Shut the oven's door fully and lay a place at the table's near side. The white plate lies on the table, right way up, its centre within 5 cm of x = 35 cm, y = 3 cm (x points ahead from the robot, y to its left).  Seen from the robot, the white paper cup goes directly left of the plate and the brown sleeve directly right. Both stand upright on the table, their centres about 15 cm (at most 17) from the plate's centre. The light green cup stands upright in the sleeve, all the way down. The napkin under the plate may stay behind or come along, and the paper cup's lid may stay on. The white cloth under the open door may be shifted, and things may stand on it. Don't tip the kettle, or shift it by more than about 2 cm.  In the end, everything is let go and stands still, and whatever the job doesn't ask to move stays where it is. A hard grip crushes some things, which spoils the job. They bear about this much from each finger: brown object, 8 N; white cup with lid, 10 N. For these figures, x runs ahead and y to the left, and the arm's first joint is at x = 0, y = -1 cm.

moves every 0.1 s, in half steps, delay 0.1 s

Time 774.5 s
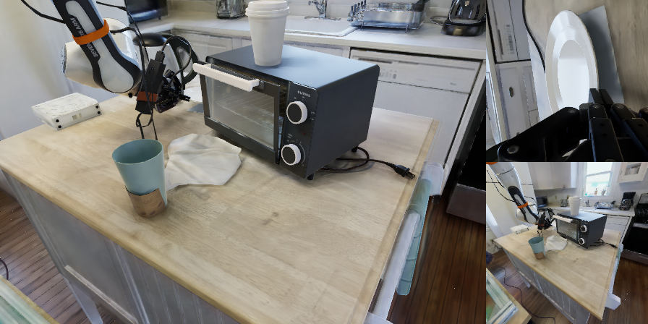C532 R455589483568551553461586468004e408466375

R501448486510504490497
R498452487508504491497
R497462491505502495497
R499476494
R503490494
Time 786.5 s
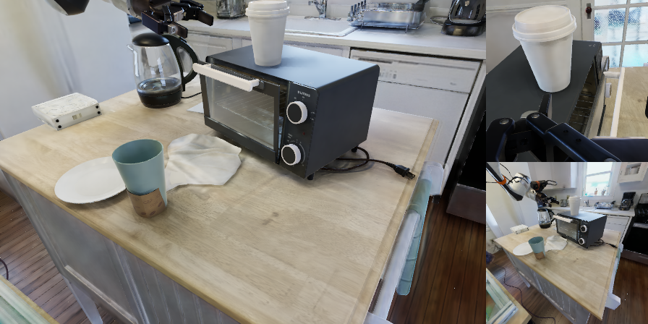C532 R481530432583532454449509415088e400451361

R570502517488490510500
R566508518490492508500
R554512516493494507500
R546516516493496507500
R540518515495498505500
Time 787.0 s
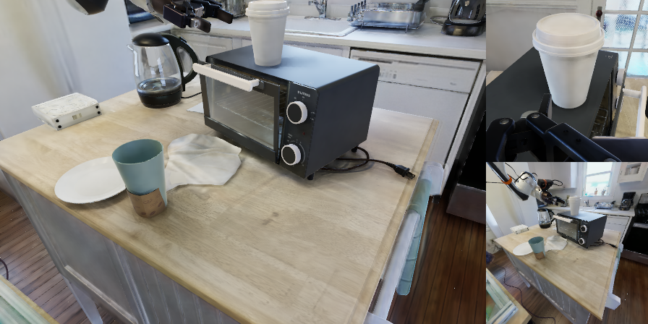C532 R491529432584532456453503412088e403452361

R538516517497498506500
R536516517497498506500
R534514514497498506500
R528512513
R528512513
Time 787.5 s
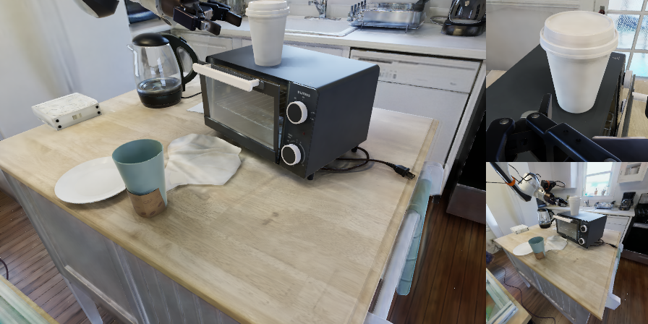C532 R496530433584533456453501412088e405453362

R528512513
R528512513
R524512513
R518510511
R514508513
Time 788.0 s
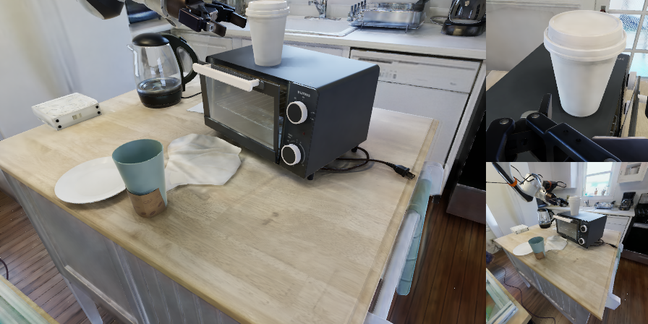C532 R499531433584533456453501412088e406454362

R512508512
R512506512
R512508512
R510506510
R509506508
R503504505
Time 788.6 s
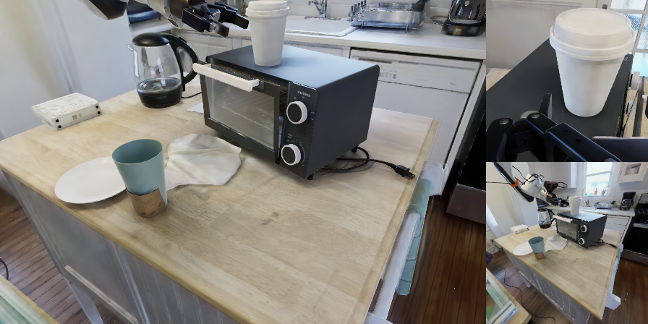C532 R500532434584534457454500411088e407455363

hold
hold
R496498499
R496496499
R496498499
R496498497
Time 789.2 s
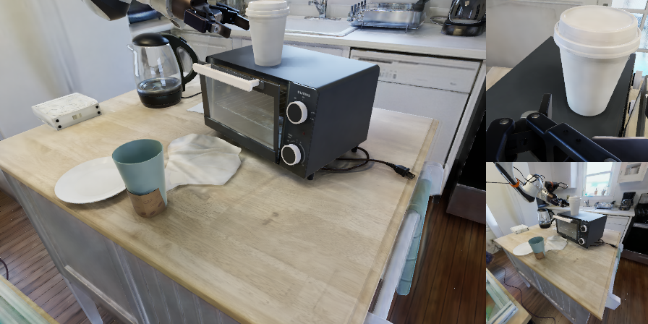C532 R501533435583534457454499411088e408455364

R498498498
R499498496
R499498496
R499498496
R496498497
R496498497
R496498497
R498498498
R499498496
R499498496
R503500492
R510504490
R526512482
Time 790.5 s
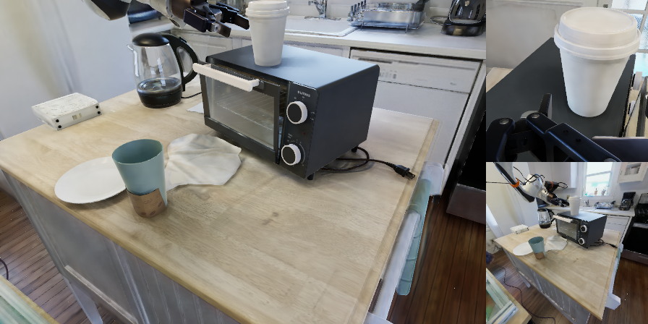C532 R501532435584534456454500411088e407455364

R539518475
R550524471
R556526470
R558522474
R555518477
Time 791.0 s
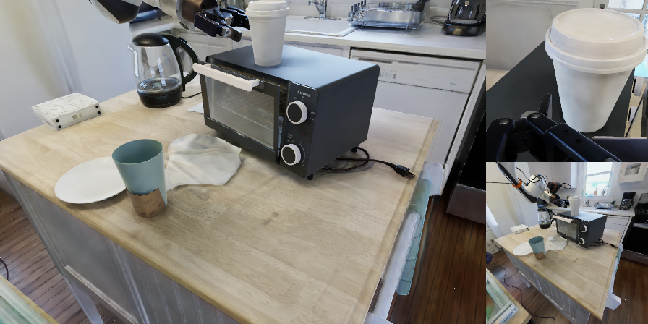C532 R507534430582534455452499412088e409455363

R550516481
R548516484
R539516489
R532514494
R522514500
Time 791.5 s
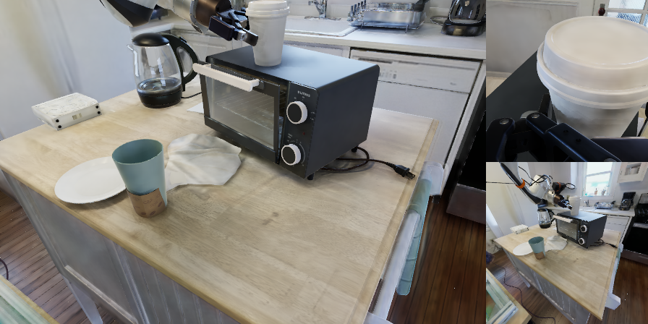C532 R515535425582534455452500412088e411456361

R516512503
R513512506498496500491
R511512506498496500491
R511512506498496500493
R511512506
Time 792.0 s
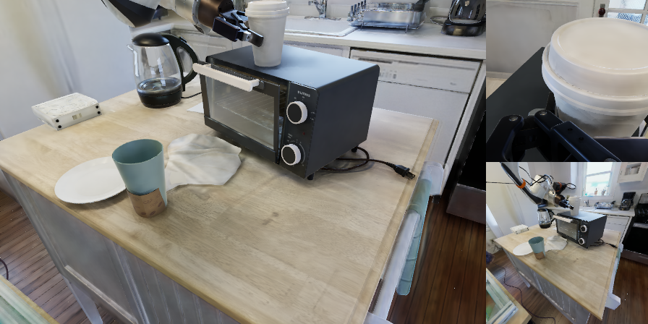C532 R516535425583534455452500412079e412456361

R511512506
R508510503
R506506503
R501500504
R499498504
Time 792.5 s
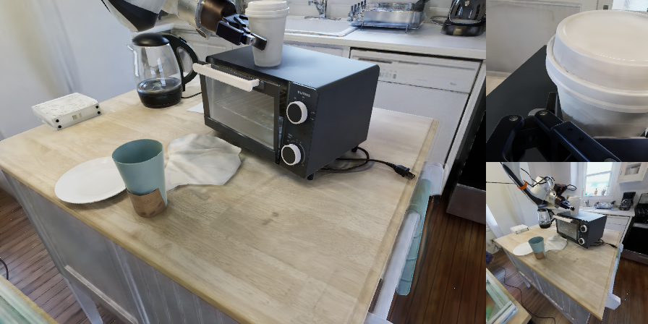C532 R518537425583533456454499411079e413456361

R499498504
R500494502
R502490500
R502480498
R503470496
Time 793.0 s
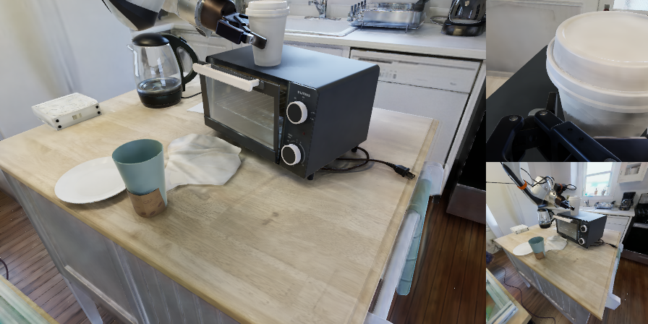C532 R518537426583534456454500411079e413456361

R503458494
R501446492
R498438489
R494432489
R490444488
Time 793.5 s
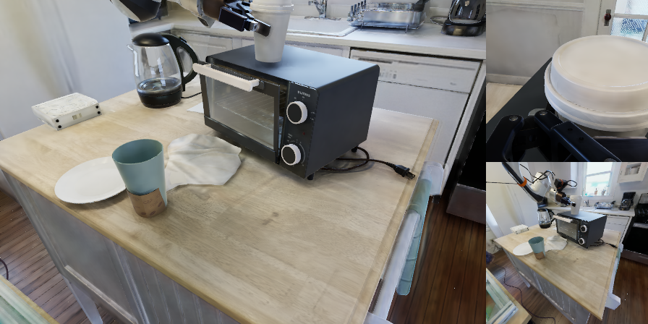C532 R520529426584533457455500411079e412455360

R488456488
R486474485
R484488485
R484496485499504504500
R484498485499504504500
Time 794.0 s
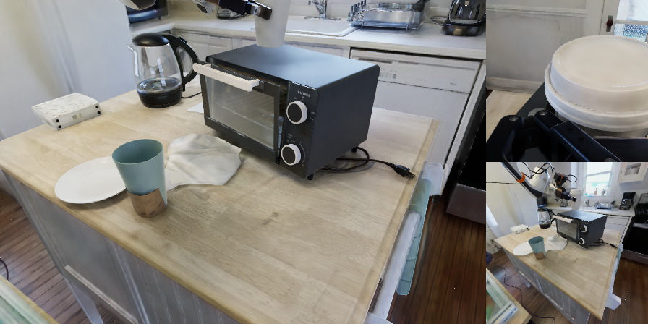C532 R520523427585532458456500410079e410453358

R484498485499504504500
R485498483499504504500
R487498483499504504500
R488496486
R492496490
R493498495
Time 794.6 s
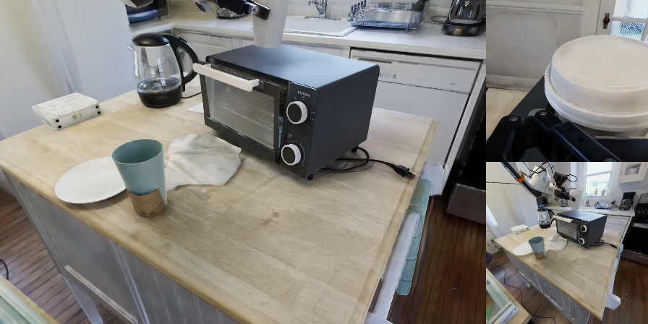C532 R519523425584534457454499411079e410453358

R496500497
hold
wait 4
R492500501502502498500
R482500499502504498500
R457500492502510498500
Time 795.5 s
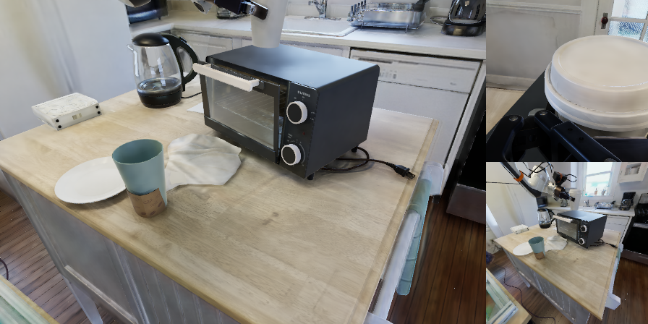C532 R518523424583534456454499411079e409452357

R433500488502514498500
R413498484505518497500
R404498480505518495500
R406498479505518495500
R409498475507518495500
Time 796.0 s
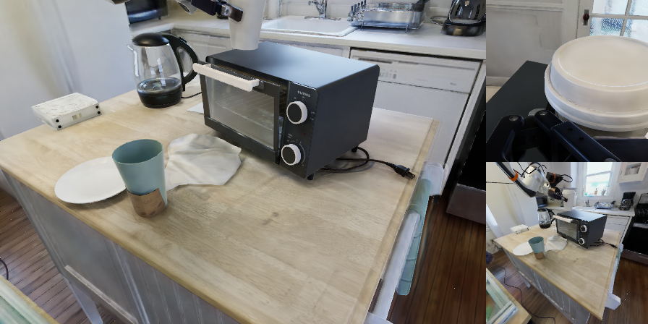C532 R505523422579534448445498416079e406451358

R411498476507518493500
R409498473507520493500
R436498482505514495500
R436498482505514495500
R430498481505516495500
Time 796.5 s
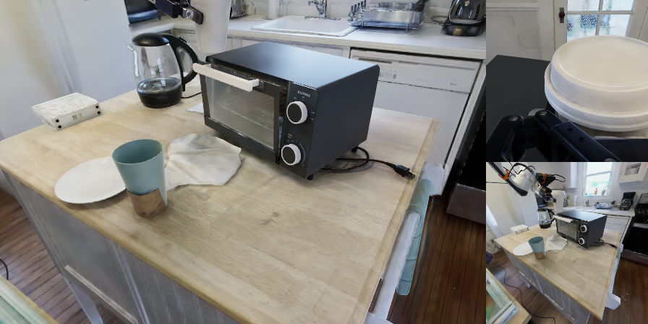C532 R488523418573534440437500423079e401449358

R419500477507518493500
R437498487505514493500
R435502486505514493500
R431506485505514495500
R422512484507516495500
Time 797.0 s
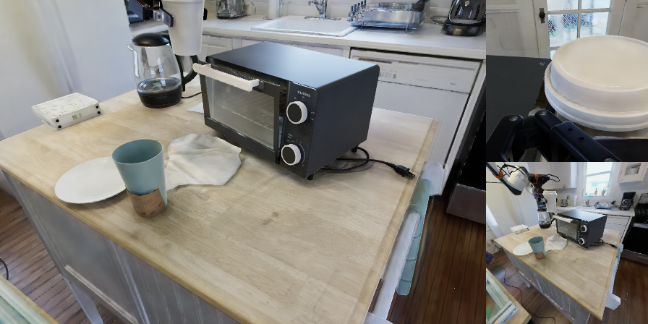C532 R474523415567533434430501429079e398448358

R415518487507516493500
R413524488505516493500
R417528489505514493500
R420538492505512495500
R424548494503512494500
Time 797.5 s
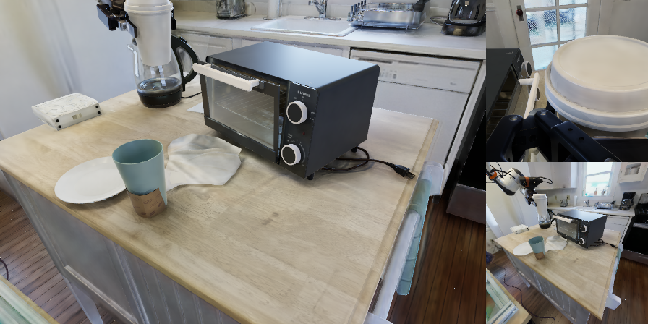C532 R457527412561534428423502436079e395448359

R425554497503512494500
R451542503503510494500
R450546505503510494500
R444550504503510494500
R434556504503512494500
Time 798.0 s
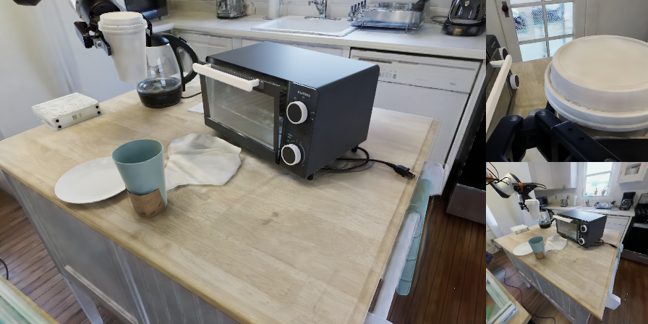C532 R443535410557534425420503440079e393450362

R450544505501508494500
R446544506501508494500
R442548506503510494500
R432554504503512494500
R450542507503510494500
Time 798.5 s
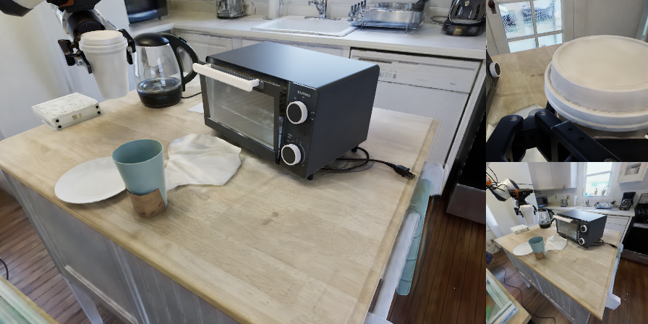C532 R431543409554534423417503444079e392452366

R448544507501510494500
R442548508501512494500
R431556508503512494500
R447544513503510494500
R445546514503510494500
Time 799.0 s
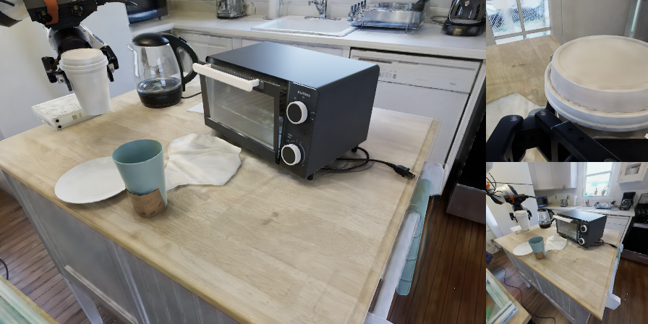C532 R420551407550534421415503447079e391456371

R441548514503512494500
R431556512503514494500
R447544515501510494500
R447550515501510494500
R441554512503510494500
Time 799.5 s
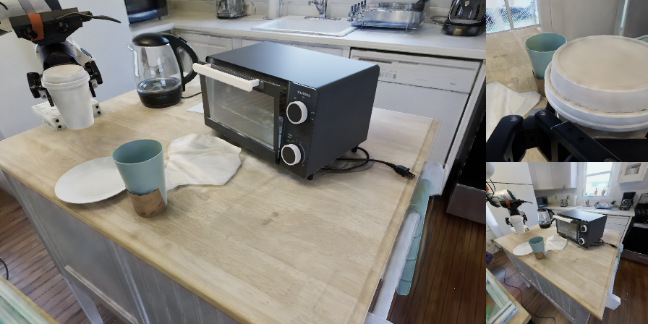C532 R408559407547534419413503451079e389460375

R435558511503512494500
R433568508503510494500
R433576508503510494500
R446572508505508497500
R456574508505508497500
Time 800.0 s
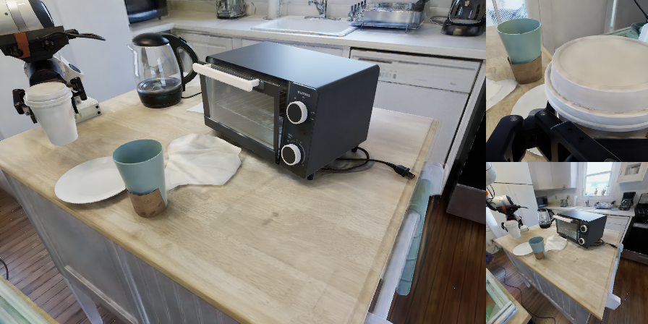C532 R396568405544532416411503454079e388465381

R466570508505506497500
R472564509505506495500
R480558511505506495500
R484554511505504495500
R488548512505504495500
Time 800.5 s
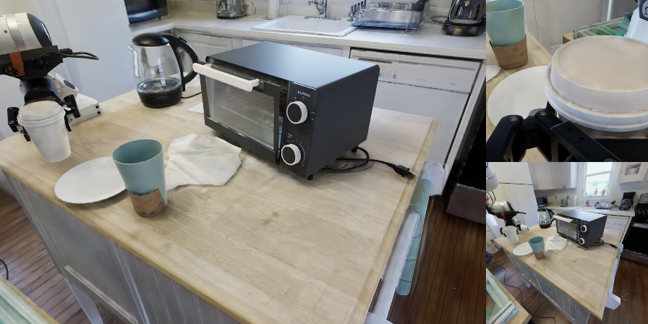C532 R390577403543532416411503455079e387470385

R492544513507504495500
R495534515507504495500
R497532516507504495500
R499532516505504495500
R499536516505504495500
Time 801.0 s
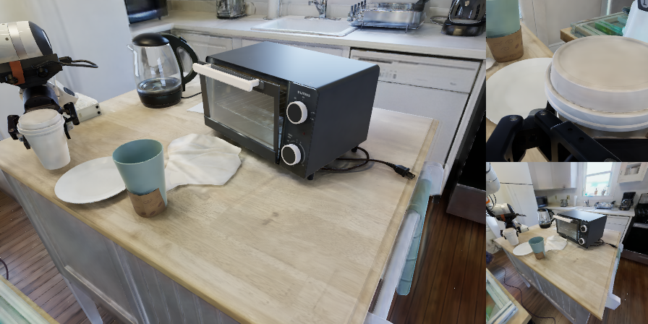C532 R389581403543532416410503456079e387472386

R501536516505504495500
R501534516505504495500
R503530517505504495500
R503524517505502495500
R505522517505502495500
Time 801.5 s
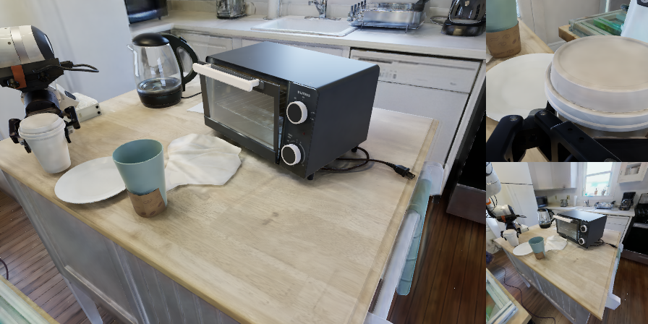C532 R388583403542532415410502456079e387474387

R505520517505502495500
R505520517505502495500
R504518513505502495500
R503514509
R503508505
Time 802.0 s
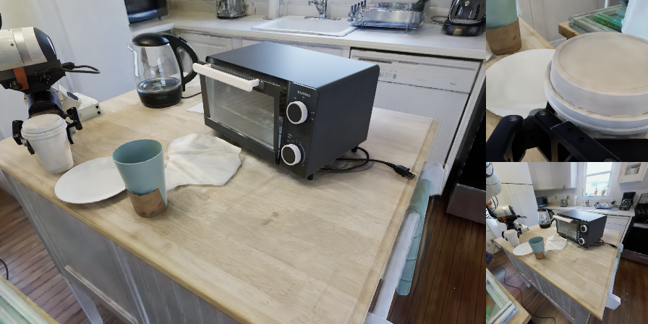C532 R388585404542533415410505457079e387475388

R504502503
hold
R502498500
R502498500
hold
R502498500
R504498501
R502498500
R502498498
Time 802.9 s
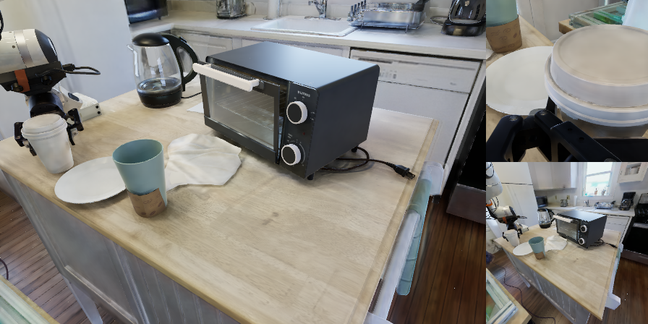C532 R388586405542533416410506458079e387476389

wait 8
R500498498500500500510
R500498498500500500509
R500498498500500500507
hold
hold
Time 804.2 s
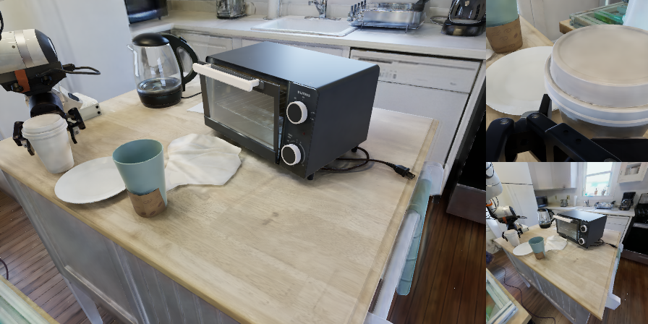C532 R389586405542533416410506457088e386476389

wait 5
R497498506
R494496509
R487490524
R481486537
R474474556
R467464567
R471448572
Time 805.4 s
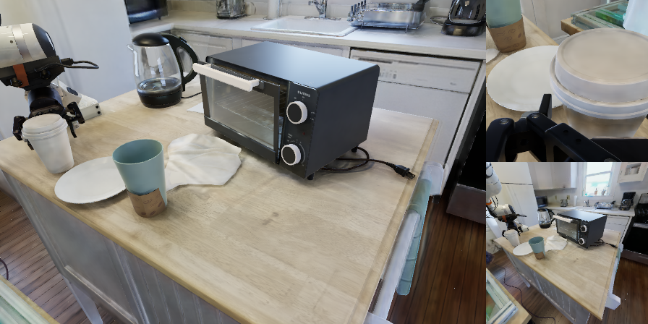C532 R387583409543535417410508457088e385476389

R477440573493502503500
R486436565493502503500
R496438558493504505500
R500452543493504505500
R502464533491502503500
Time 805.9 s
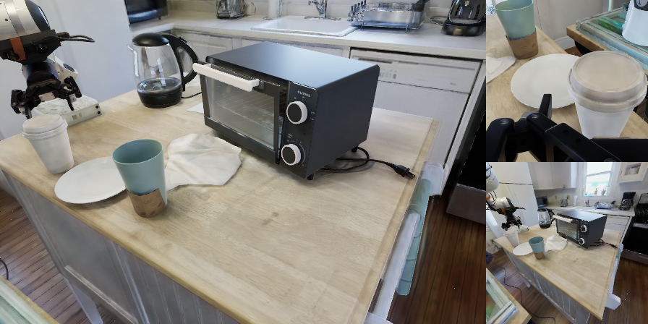C532 R385571420543536417410508456088e382476389

R500480520491502503500
R497494514492500501500
R496502509494500501500
R497504508494500501500
R497506508494500501500
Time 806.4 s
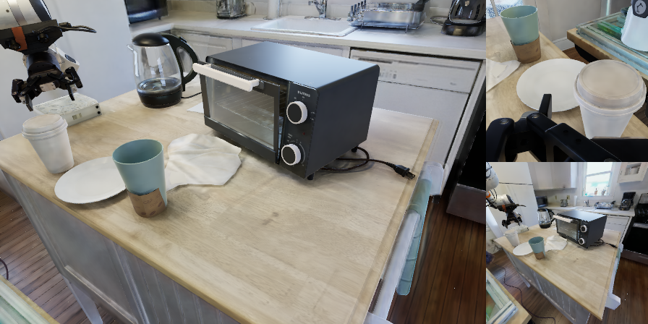C532 R386567423542536417410507457088e382476389

R497506508494500501500
R499506508494500501500
R499504506
R501502506
hold
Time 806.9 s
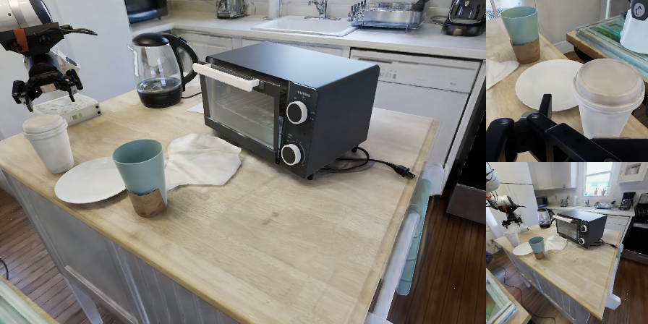C532 R385567423542533416410506457088e381479391

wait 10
R501498496
hold
hold
hold
hold
hold
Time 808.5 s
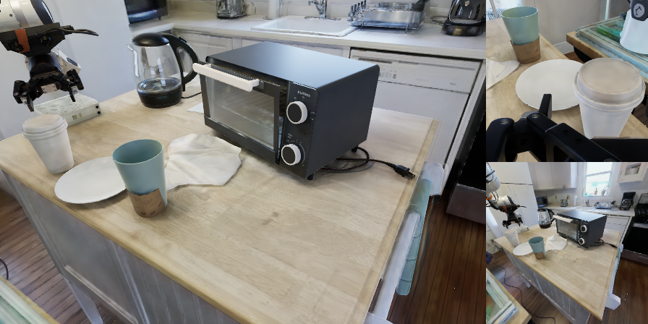C532 R385567424542533416410505457088e381479391

hold
hold
hold
hold
R500504502
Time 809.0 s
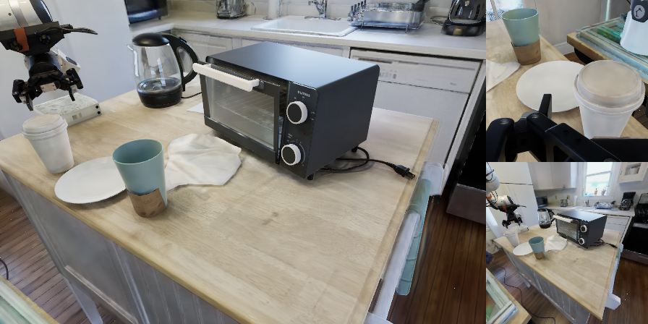C532 R386567423543533416410506457088e381479391

R500504502
R500504502
R500504502
R500504502
R500504502
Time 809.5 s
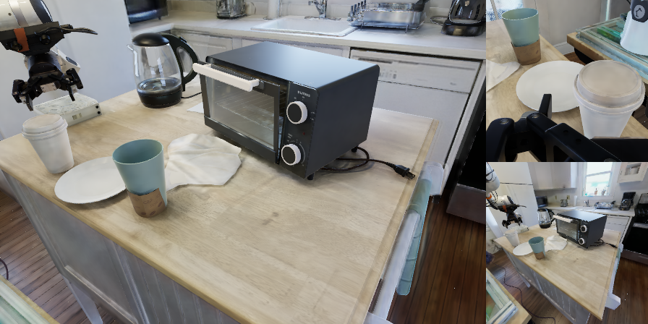C532 R386567423543533416410506457088e381479391

hold
hold
hold
hold
hold
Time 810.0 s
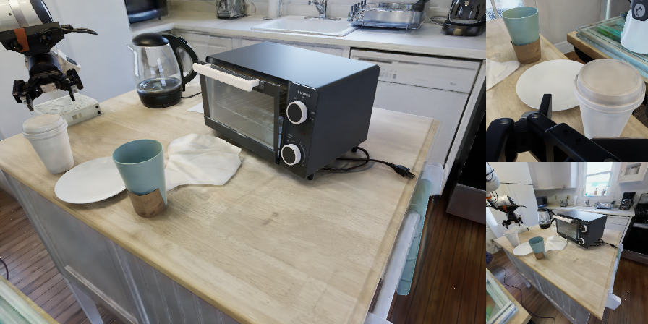C532 R386567423543533416410506457088e381479391

done
